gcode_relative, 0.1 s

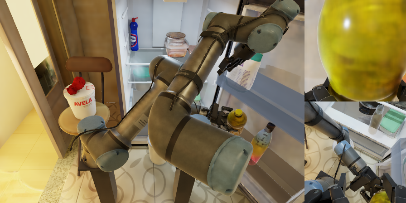R 136 -354 515, 41 23 -88, 49 -87 0, 56. L 117 -503 212, -35 -93 -9, -80 34 -50, 81. Camera -567 -10 878, 80 -3 -60, -3 -100 2

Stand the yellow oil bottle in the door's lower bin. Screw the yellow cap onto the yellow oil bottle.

T1 G91 G1 X-1.4 Y-0.3 Z0.3 A0.1 B-0.2 C0.1 S55.3
T2 G91 G1 X0.4 Y-3.9 Z-3.8 A1.0 B1.6 C0.3 S41.0
